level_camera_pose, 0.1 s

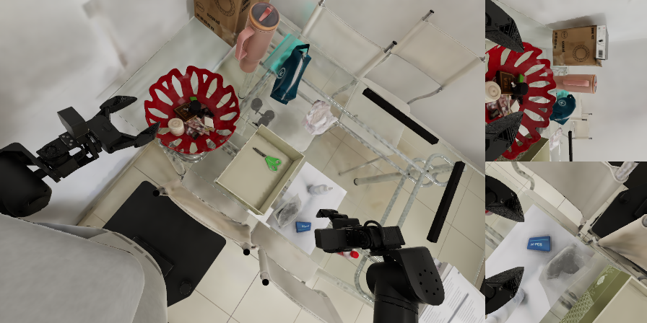R 384 741 -72, -9 100 0, -4 0 100, 73. L -158 646 275, 68 28 68, 71 -3 -70, 92. Camera 855, 16 97 20, 99 -17 0
R596685232491600500496500600073 L461662319568528568571497430092

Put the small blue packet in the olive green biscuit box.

R596686232491600499496500600073
